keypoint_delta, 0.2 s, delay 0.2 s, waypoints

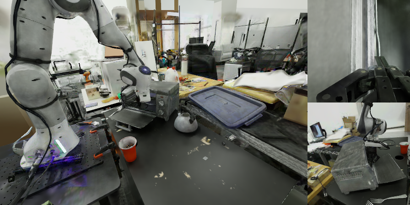R -141 418 830, -25 86 44, 48 -29 83, 3. Camera 485, -3 42 91, 100 8 0

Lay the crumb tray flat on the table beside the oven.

R498485495502498505497500497
